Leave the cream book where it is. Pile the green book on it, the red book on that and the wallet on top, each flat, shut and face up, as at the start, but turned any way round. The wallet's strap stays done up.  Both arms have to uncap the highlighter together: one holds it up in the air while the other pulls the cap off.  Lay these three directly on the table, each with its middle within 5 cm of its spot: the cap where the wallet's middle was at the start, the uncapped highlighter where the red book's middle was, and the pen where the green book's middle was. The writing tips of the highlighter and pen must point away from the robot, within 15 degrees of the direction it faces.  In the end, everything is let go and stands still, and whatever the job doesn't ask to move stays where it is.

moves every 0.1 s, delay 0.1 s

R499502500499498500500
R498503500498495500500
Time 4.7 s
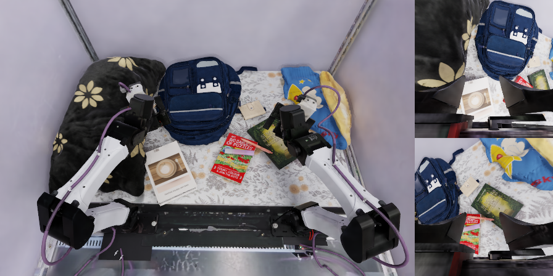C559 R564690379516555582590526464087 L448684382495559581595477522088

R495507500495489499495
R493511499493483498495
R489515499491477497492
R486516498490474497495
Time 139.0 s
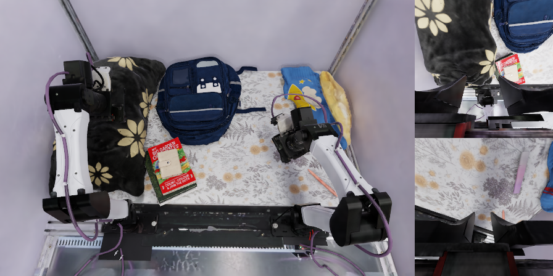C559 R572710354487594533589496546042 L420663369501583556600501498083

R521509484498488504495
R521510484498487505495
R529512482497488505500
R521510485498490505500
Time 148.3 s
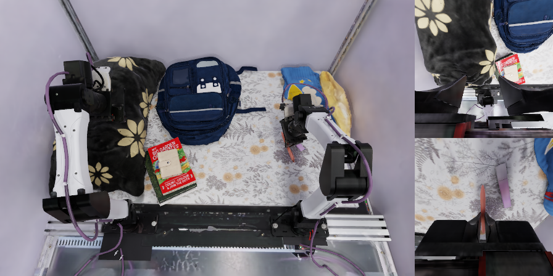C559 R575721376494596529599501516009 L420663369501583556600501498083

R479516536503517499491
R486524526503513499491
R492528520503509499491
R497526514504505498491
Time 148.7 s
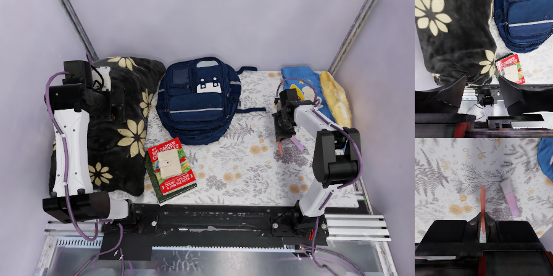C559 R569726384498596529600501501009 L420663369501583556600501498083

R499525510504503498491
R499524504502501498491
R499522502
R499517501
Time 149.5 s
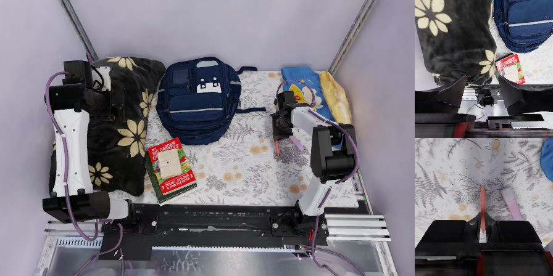C559 R569731387500595532600501498033 L420663369501583556600501498083

R499511498
R499506501
R500503501
hold
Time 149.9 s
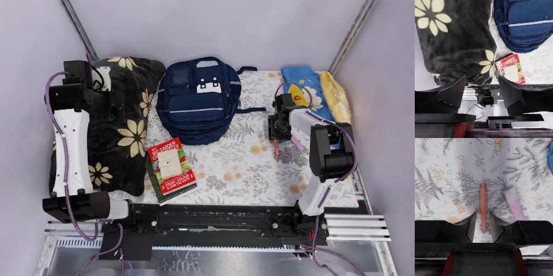C559 R569733387501595532600500498035 L420663369501583556600501498083

R500496500
R500493499
R500480498
R500466498
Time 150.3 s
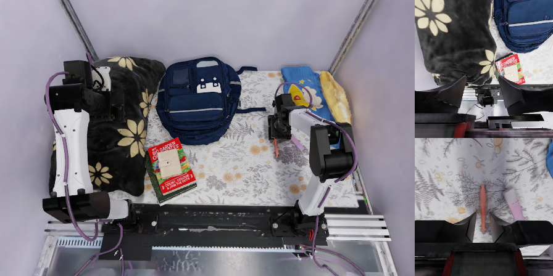C559 R569733387501595532600500498035 L420663369501583556600501498083

R500458500
R499452503
R499459502503500500500
R500470499
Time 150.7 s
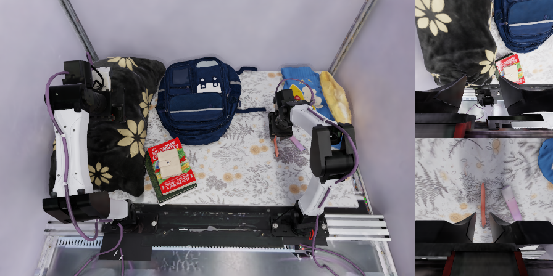C559 R569727387501595531600499498035 L420663369501583556600501498083

R500479498
R500482499
R500482502
R499482503503500501500
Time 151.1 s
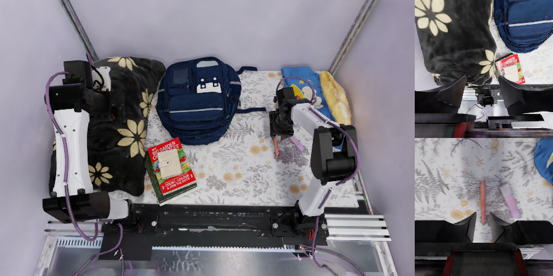C559 R569725386502596529600499498035 L420663369501583556600501498083

R499482504503500501500
R499486503503500501500
R499492501
R500500499
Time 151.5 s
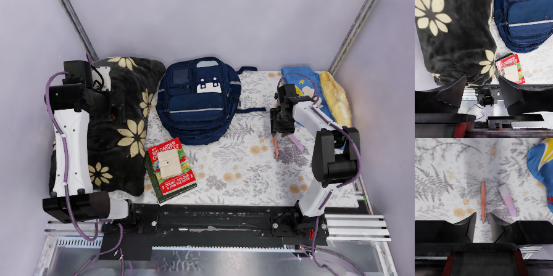C559 R569721387501595533600499498035 L420663369501583556600501498083

R500504499
R500504499
R500504500
R500504500
R500504500
R500503500
R500503500
R500503500
R500503500
R502503501498498500500 L505502499500502500500
R504503503497495500500 L510504499501505500500
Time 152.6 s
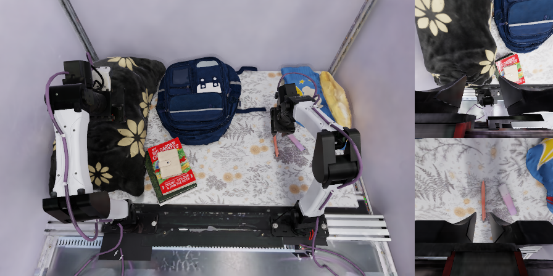C559 R569720387501595533600500498035 L420663369501583556600501498083

R510502508494489500500 L523509498503511499500
R514499512491484499500 L534514498504516499500
R519497514489480498506 L543515498507520498495
R520498511488477497506 L546512500509523498495
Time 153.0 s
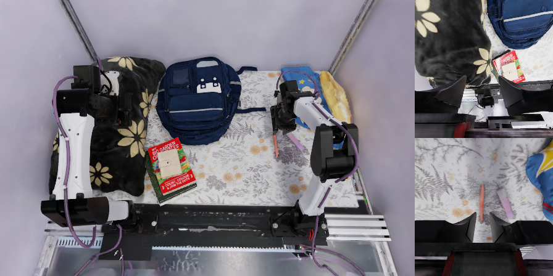C559 R571721391499596528600500506036 L426667368506583555599500488083

R515500502488479498505 L536508503508518498500
R514500500488478498500 L536508505508518498495
R515500500487478497500 L538510506508519497495
R513499501489481497500 L534511504507517497500
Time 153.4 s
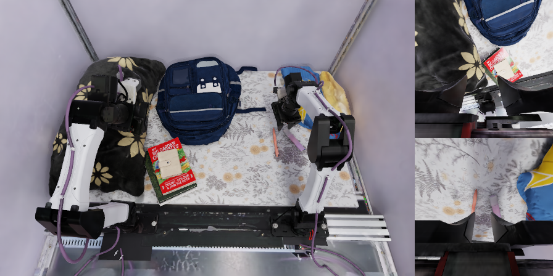C559 R576720395497598519597499523041 L438671366518580557595500470076

R515504501489481497506 L538510502507519496495
R516508498487480496506 L540508503509520496495
R514507499489483497500 L535507503508517496500
R513508499491486497500 L539509502508519496495
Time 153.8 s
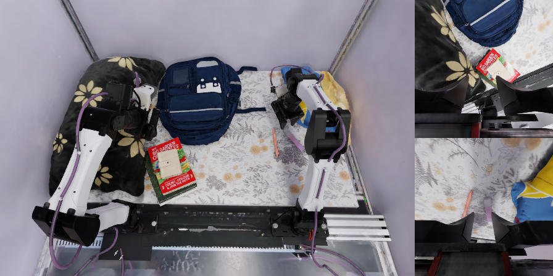C559 R580721398497599511592499539046 L448676365530578555589499454070

R511508495492488497500 L540509503508520495495
R509504495494491498500 L535508503507517495500
R507502497496494498500 L539509502507519495495
R506501496496496499500 L539507503507519494500
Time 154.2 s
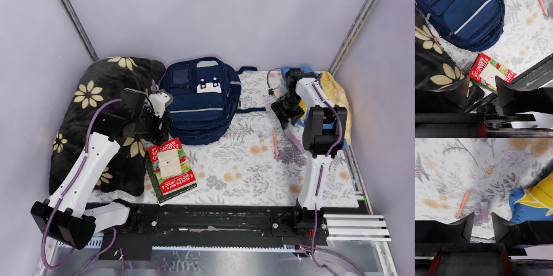C559 R582724399497600505587500549047 L460680364542575552579498438064

R505500495497497499500 L537507502507518495500
R505499496497498499500 L535507501506517495500
R504500495497498499500 L530507502505515495500
R504500496 L526507503504513496500
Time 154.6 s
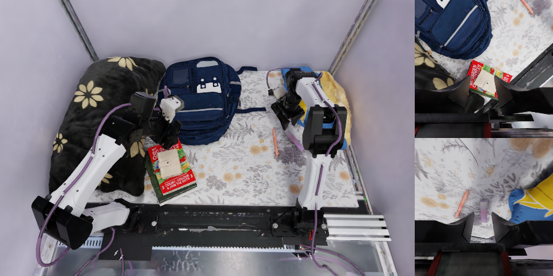C559 R582724399497600504587501550047 L468682364551571548570498429061

R503500497 L523507503503511496500
R502500498 L520506502503510497500
L517505501502509497500
L515505501502508498495
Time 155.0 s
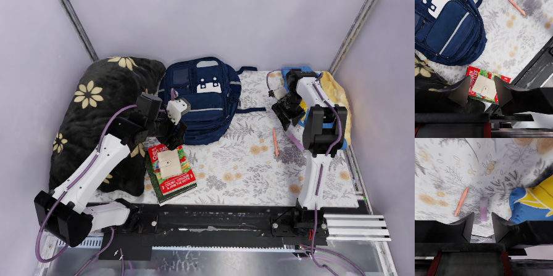C559 R583724398497600502586502551047 L473684364557569546564498423061

L515506500502508498495
L515507500501508498500
L514507499501507498500
L510506500501506498500
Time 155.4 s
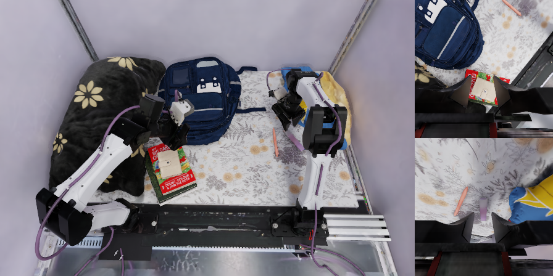C559 R583724398497600502586501551047 L476685364560568544560499420057

L508505500501505498500
L506504500501504499500
L505503500501504499500
L505503500500503499500
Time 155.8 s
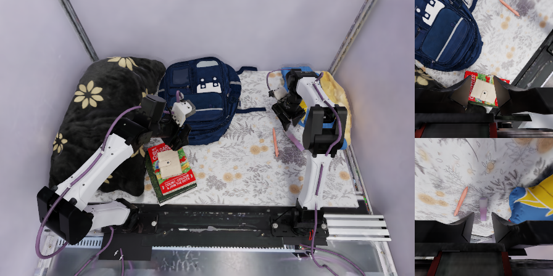C559 R583724398497600502586501551047 L477685364561567543559498419057

L505503500500503499500
L504503500
L503503499
L502501499
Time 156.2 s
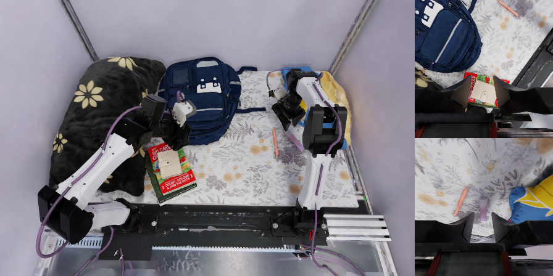C559 R583724398497600502586501551047 L478686364562566542557498418057

hold
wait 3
R500505501
R500509501
R501519500
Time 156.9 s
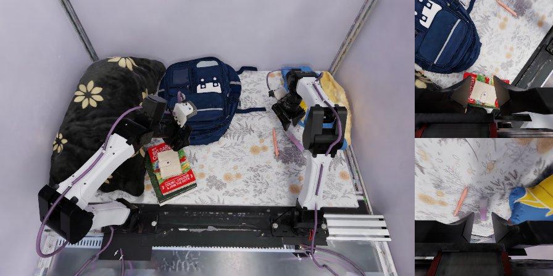C559 R583724398497600502586501551047 L478686364563566541556498417057

R502529498500501500500
R502535495
R502535494
R502528497
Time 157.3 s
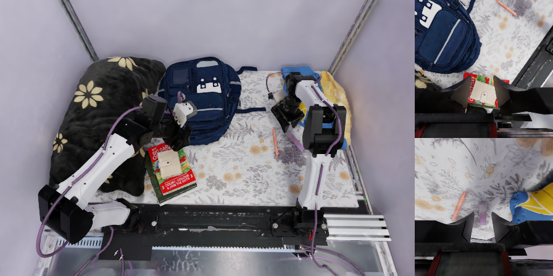C559 R583729398497600503586500551047 L478686364563566541556498417057

R501522498
R501515497
R501512496
R501510494
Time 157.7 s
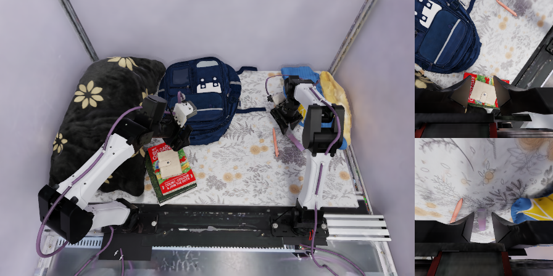C559 R583734399498600505586500551047 L478686364563566541556498417057

R501510493497501500500
R501510492497501500460
R501510492497501500460
R501509492497501500464
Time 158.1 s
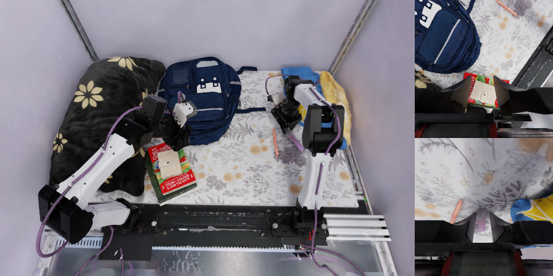C559 R583734399498600505586500551030 L478686364563566541556498417057

R501508493497501500478
R501507493497501500478
R501507493497501500478
R501504493
R501501493
R501493493
R501484493
R500469493
R500454495
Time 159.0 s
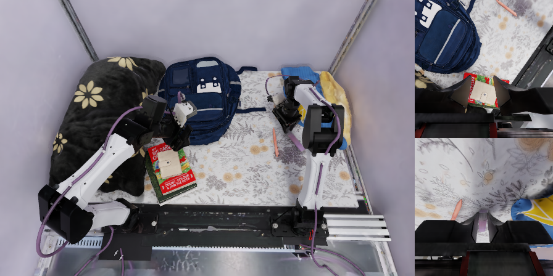C559 R583734399498600504586500550023 L478686364563566541556498417057

R500449499
R499450502
R499463498
R499471496
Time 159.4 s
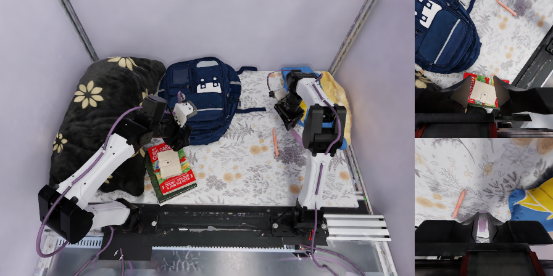C559 R584726398498600501587502550023 L478686364563566541556498417057

R499476499
R499478501503500500490
R499478504504500500490
R499478504505500500490
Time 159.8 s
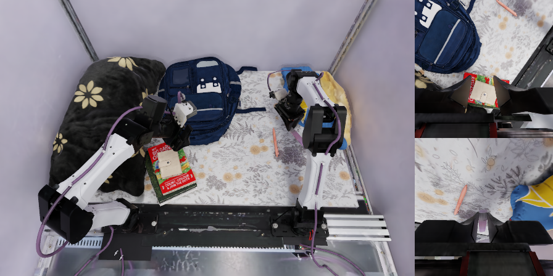C559 R584724396497600498587503550023 L478686364563566541556498417057

R499480504505500500490
R499484503504500500490
R499487502503500500490
R500491502
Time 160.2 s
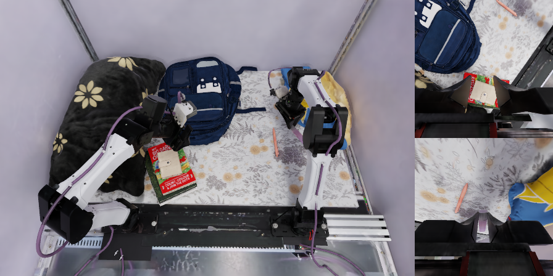C559 R584721397498600501587502550023 L478686364563566541556498417057

R500497501
hold
R500503500
R500503500
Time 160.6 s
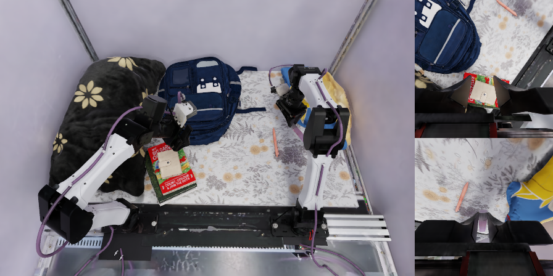C559 R584719398498600503587501550023 L478686364563566541556498417057

R500503500
R500503500
R500503500
R500503500
R500503500
R500502500
R498501499500502500490
R496500497500505500490
R490497494500512500490
R486493490500519500490
R481490487500524500490
R477486484500527500490
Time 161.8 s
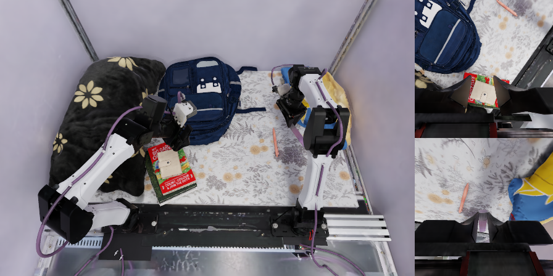C559 R582718397498600502592501539023 L478686364563566541556498417057

R474484483500528500490
R474485481499530499490
R476486480498530499490
R476488479498531499490
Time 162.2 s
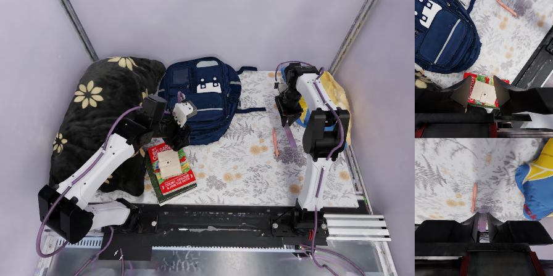C559 R576714394498600505599501515023 L478686364563566541556498417057

R477488478498531499490
R477487478498531499490
R477486479498531499490 L508500499
R477487479498531499490 L516500499501500499500
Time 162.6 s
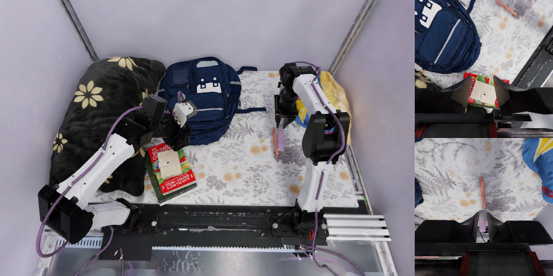C559 R569710390500600505599501487023 L478686364562566541556498417057

R479489480497529499490 L530499497
R482491480497527499490 L539497499502499497500
R484493483497523499490 L543494502503498496500
R486494483497522498490 L545492505504497495500
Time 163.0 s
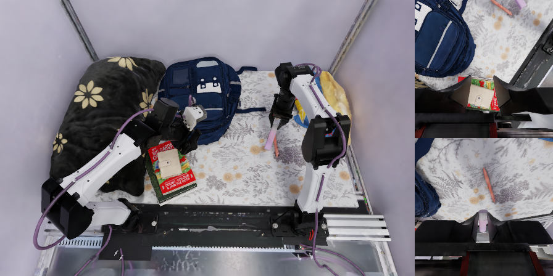C559 R563706387501600505592501461023 L487687360563568538553498415057

R486494483497520498490 L545490506505496494500
R486494483497520498490 L548490506505495494500
R490495485497515498490 L536490506505495494500
R491495485498515498490 L536490507505495494500
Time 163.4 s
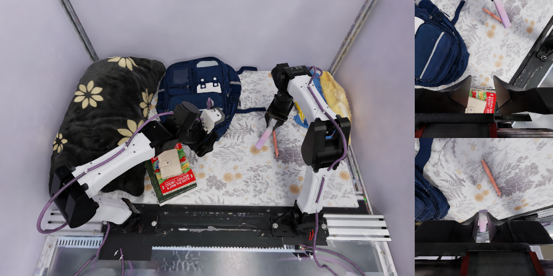C559 R559704384501600504583501444023 L501688359564567538552498415057

R491495485498516498490 L538490507505495494500
R489495484498517498490 L544488506505496494500
R490495485498514498490 L538490505504497494500
R491496486497513498490 L533494506503497494500
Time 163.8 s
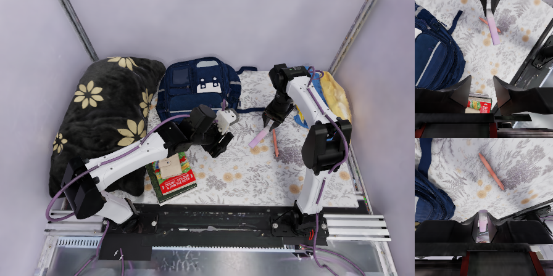C559 R556702382502600504574502433023 L512687358565565540553499415057

R493498486497512498490 L527495509503496495500
R494499487497512497490 L528495510503496495500
R494498487497510497490 L527496509503497495500
R495498488497509497490 L523496506503498495500
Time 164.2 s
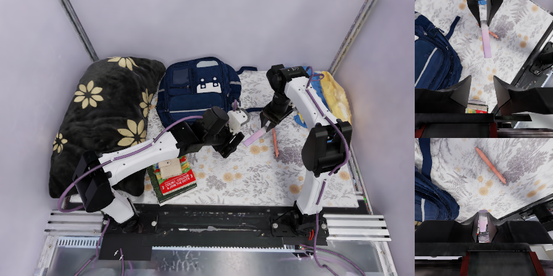C559 R553700381502600504565502424023 L520688359565564541554499416057

R497499489497507498490 L517494507503498495500
R498499490498506498490 L515493508503498495500
R498499490498504498490 L514494508503498495500
R498499490498504498490 L514496508503499495500
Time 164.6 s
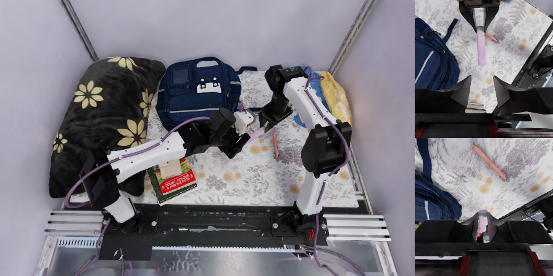C559 R552700380502600503559501420023 L524689359565564542555499416057

R497500489498503498490 L513498508503499496500
R497500489497503497490 L513498508503499496500
R498501489497502497490 L511496507503499496500
R499501490497501497490 L509493505503499496500
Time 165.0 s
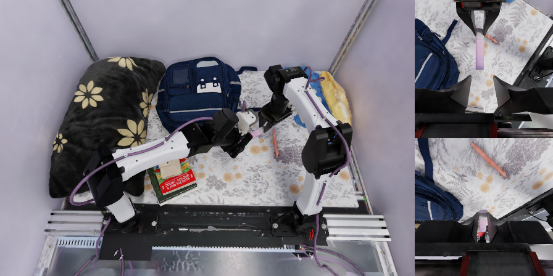C559 R551699379502600503556501417023 L526691360565563542555499416057

R501501492498500498490 L507492504502499496500
R502501493498500498490 L506491504502499496500
R502501493498499498490 L506492504502499496500
R502502493498499498490 L505494504502499496500
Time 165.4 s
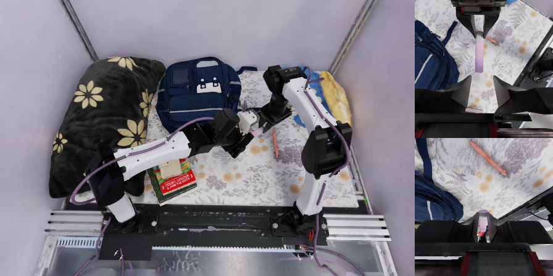C559 R551699379502600503555501417023 L527691360565563542555499416057

R502502493498499498490 L504495504502499497500
R501501494 L503496503
R500501496 L502498501
L501500500
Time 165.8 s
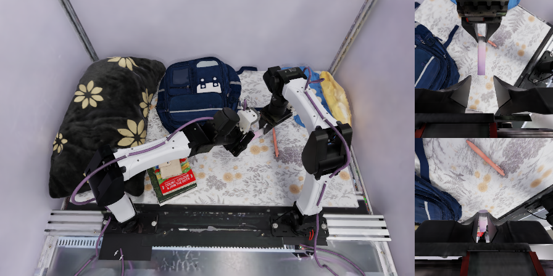C559 R551699378504600501556499417023 L528689361567560544556499417057

hold
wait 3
L501504501
L503506502
L507510505500501500500
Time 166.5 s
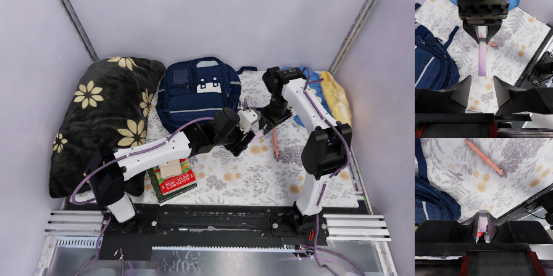C559 R551699377504600501556498417023 L528689362567560544556499417057

L511513507
L513514508500502500500
L514514509500503499500
L512509508501503499500
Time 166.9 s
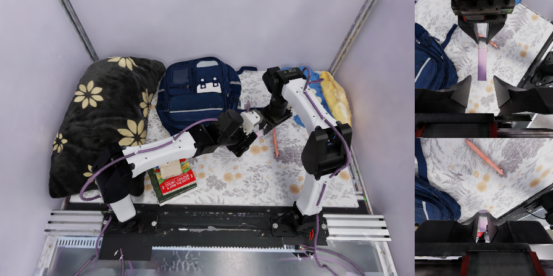C559 R551699377504600501556498417023 L531694363566561544556499417057

L511503506501503498500
L508497503501503498500
L506494502502503498500
L504494501501503498460
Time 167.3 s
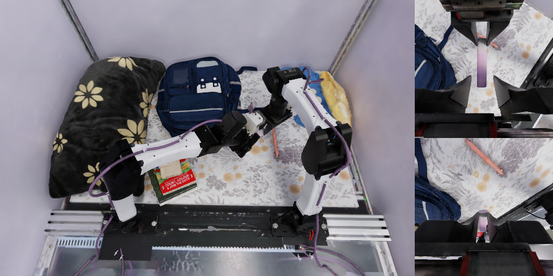C559 R551699377504600501556498417023 L534697365566561544556499417057

L503496500501503499460
L502497500501503499460
L502497500501503499478
L502497499501503499478
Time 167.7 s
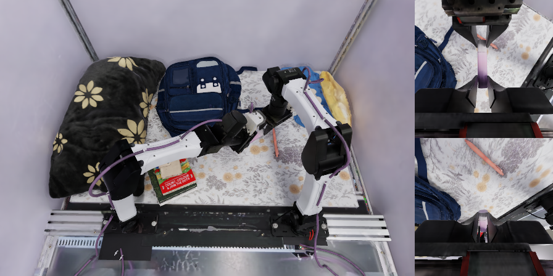C559 R551699377505600501556498417023 L534697365566561544555499417023

L502497499500502499478
R503500505502501498490 L498501497498502501490
R507500509504501496490 L494506495497501503490
R514500517507502493490 L488514490494501507490
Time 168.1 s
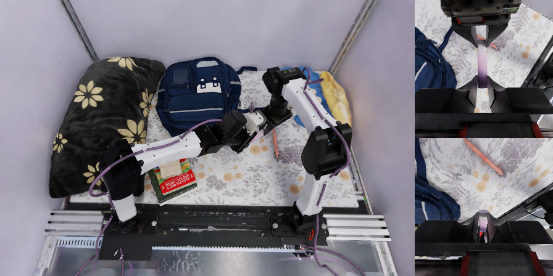C559 R551699377505600500556498417023 L534697365567561543554500416023

R521500524511503490490 L481521486492501511490
R525500528513503487490 L476526482490501513490
R529499532515504485490 L472531479489501516490
R533499536516504484490 L467535476487501518490
